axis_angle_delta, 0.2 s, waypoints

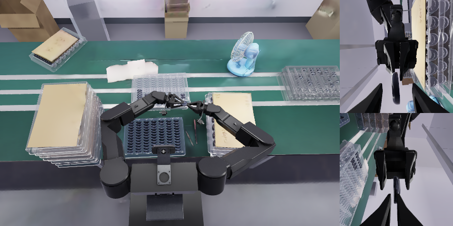R 456 -159 290, 31 95 -1, -7 3 100, 8. L 467 -116 290, -30 -95 0, 8 -3 -100, 38. Camera -145 -7 1360, 46 -3 -89, -4 -100 1

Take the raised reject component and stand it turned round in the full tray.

right position: 0.0 0.0 0.0; rotation: 0.61 0.77 -0.18 0.1; gripper: 0.3
left position: 0.1 0.1 0.4; gripper: 3.2
